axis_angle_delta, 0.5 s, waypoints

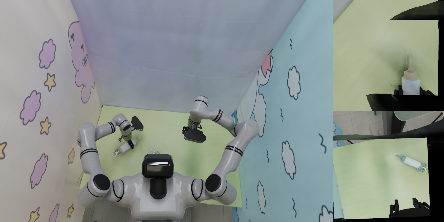R 307 -169 285, 0 1 -100, 25 97 1, 42. L 336 197 39, -2 2 -100, -81 -59 0, 42. Camera -95 -13 1316, 47 -2 -88, -1 -100 2

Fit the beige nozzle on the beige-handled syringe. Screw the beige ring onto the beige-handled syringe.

right position: 0.0 0.0 0.0; rotation: -0.13 0.08 -0.99 0.1; gripper: 4.2
left position: -0.4 0.5 -1.4; rotation: 0.44 0.81 0.38 0.3; gripper: 0.0
